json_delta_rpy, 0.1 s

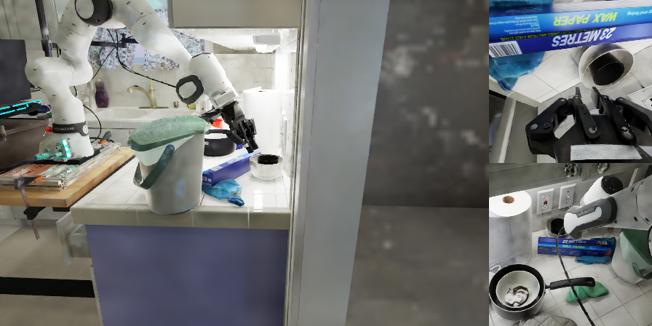R 741 -200 118, 50 -11 -86, 51 84 19, 22. Camera 754 -1189 396, -4 95 -32, 100 4 0

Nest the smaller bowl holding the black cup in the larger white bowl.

{"arm": {"position": {"x": -0.4, "y": 0.2, "z": 0.2}, "rotation": {"roll": 0.1, "pitch": 0.0, "yaw": -0.2}, "grip": 0.28}}
